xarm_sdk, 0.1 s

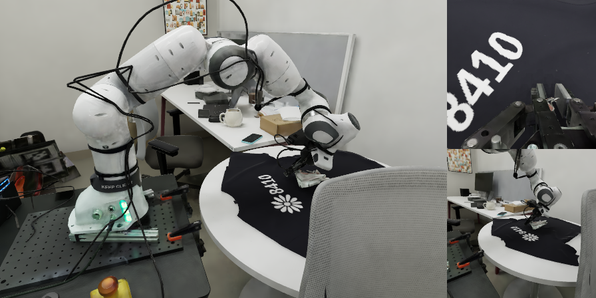R 635 96 33, -31 53 -79, 86 51 1, 18. Camera 79 -732 576, 28 86 -41, 95 -31 0
arm.set_servo_cartesian([634.6, 96.5, 32.6, 179.6, -38.1, 120.9])
arm.set_gripper_position(175)

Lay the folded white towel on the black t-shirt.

arm.set_servo_cartesian([633.8, 96.0, 32.0, 180.0, -37.9, 120.9])
arm.set_gripper_position(0)
